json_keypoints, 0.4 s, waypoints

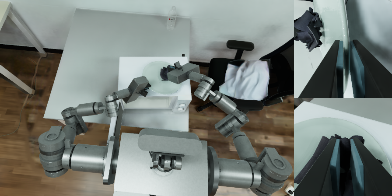R 540 -42 90, 53 57 -63, 62 -77 -17, 10. L 435 81 60, 56 -58 -60, -41 43 -80, 6. Camera -37 54 1063, 37 2 -93, 10 -100 2
{"right": {"points": [476.6, -110.4, 165.4, 531.3, -31.0, 92.5, 549.6, -53.8, 87.4]}, "left": {"points": [367.5, 150.4, 131.4, 429.6, 87.0, 49.6, 440.2, 75.8, 70.4]}}

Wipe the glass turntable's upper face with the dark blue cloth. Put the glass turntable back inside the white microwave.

{"right": {"points": [442.6, -76.4, 172.6, 501.7, -1.4, 99.2, 514.0, -16.9, 96.0]}, "left": {"points": [368.2, 149.3, 133.9, 431.2, 84.8, 54.2, 439.5, 76.2, 70.2]}}
